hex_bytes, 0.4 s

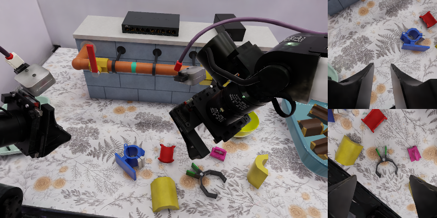R 105 375 295, -31 89 35, 76 1 65, 92. L -201 362 302, 52 46 72, 81 2 -59, 30. Camera 519, 3 69 72, 100 -4 0

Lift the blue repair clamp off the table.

A794BDA6F88E5C56C80007FC80F80F7F47EB7F0ADA
